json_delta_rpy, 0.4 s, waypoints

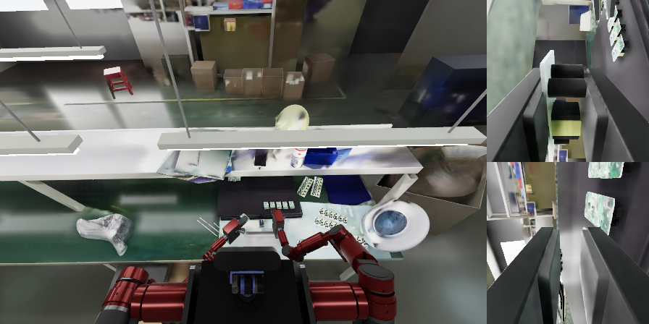R 521 -166 116, 96 13 -24, -24 -2 -97, 11. L 438 11 176, 71 -71 0, 0 0 -100, 15. Camera -117 -2 1258, 68 1 -73, 0 -100 -2

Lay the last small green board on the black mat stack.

{"right": {"position": {"x": -69.9, "y": 69.6, "z": 40.7}, "rotation": {"roll": 2.3, "pitch": -7.9, "yaw": 21.1}, "grip": 0.13}, "left": {"position": {"x": 0.0, "y": 0.0, "z": 0.1}, "grip": 0.00}}
